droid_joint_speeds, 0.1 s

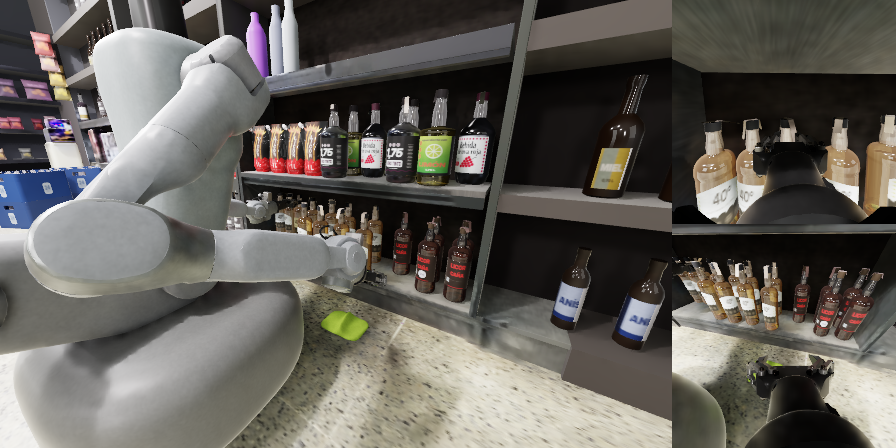R joints -107 76 56 114 8 -14 -32, 300 -342 127, 78 20 -59, 27 -96 3, 97. L joints 43 -64 -9 -64 -30 -16 -2, 724 290 232, 100 -9 0, -9 -100 0, 28. Camera -320 -655 517, 79 54 -29, 56 -83 0

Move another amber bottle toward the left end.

[0.00, 0.00, 0.00, 0.00, 0.00, 0.00, 0.00, 0.00, 0.01, 0.01, 0.01, -0.02, -0.02, 0.01, -0.01, 1.00]
